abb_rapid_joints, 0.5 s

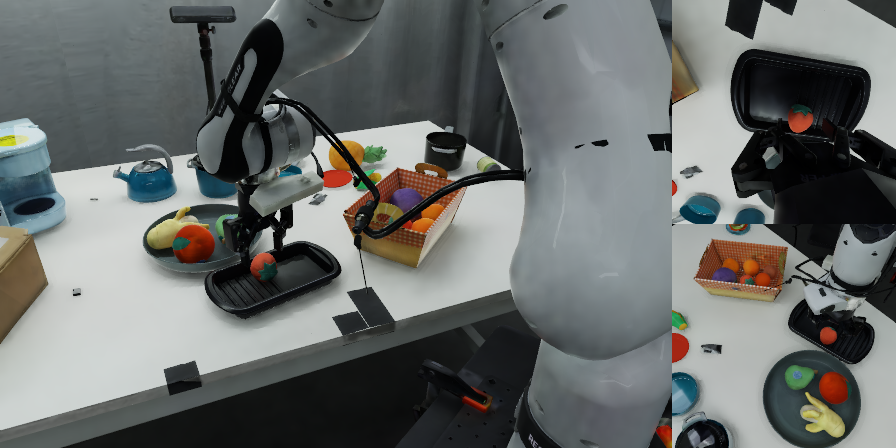R joints -12 34 0 -112 0 146 -4, 600 -120 56, -1 0 -100, 10 99 0, 73. Camera -34 416 602, 56 -66 -50, -77 -64 0
MoveAbsJ [-11.7,33.5,0.4,-112.5,-0.2,146.5,-4.4], vmax, fine, tool0;
g_MoveTo 73.3;

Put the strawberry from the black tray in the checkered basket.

MoveAbsJ [-11.7,38.1,0.4,-110.7,-0.2,149.2,-4.4], vmax, fine, tool0;
g_MoveTo 73.1;
